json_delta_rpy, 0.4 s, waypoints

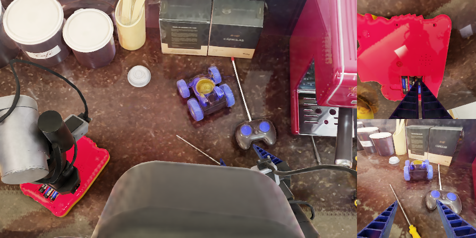R 304 -121 69, 83 44 -35, 47 -88 0, 74. L 229 244 43, 1 1 -100, -47 -88 -1, 7. Camera 61 -13 931, 34 2 -94, 7 -100 0

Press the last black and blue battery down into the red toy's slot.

{"right": {"position": {"x": 0.1, "y": -0.3, "z": -0.1}, "rotation": {"roll": 0.0, "pitch": -0.1, "yaw": 0.0}}, "left": {"position": {"x": -2.1, "y": -0.1, "z": -6.4}, "rotation": {"roll": -0.1, "pitch": 0.2, "yaw": -0.1}}}
